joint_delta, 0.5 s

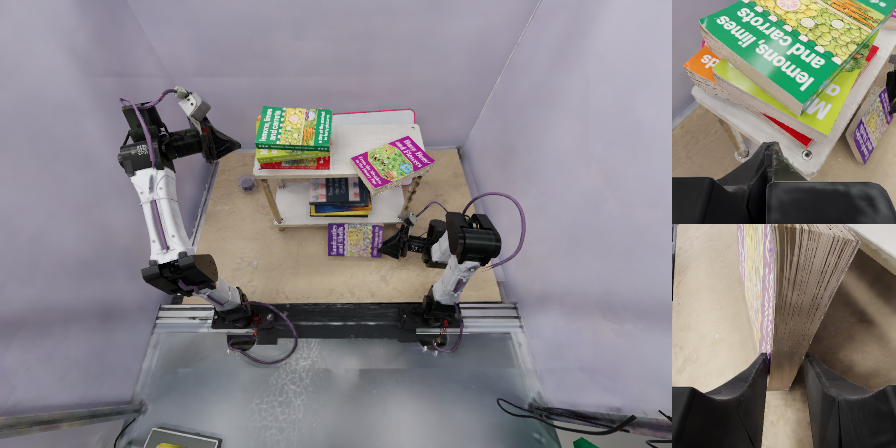R joints -5 106 16 56 -77 -5, 242 -164 42, 28 95 -14, 82 -31 -48, 26. L joints 17 89 115 -59 68 31, 357 260 436, 58 -78 -23, -80 -60 1, 0. Camera -176 -3 952, 49 1 -87, 0 -100 -1

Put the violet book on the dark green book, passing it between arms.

R513487487559532544474
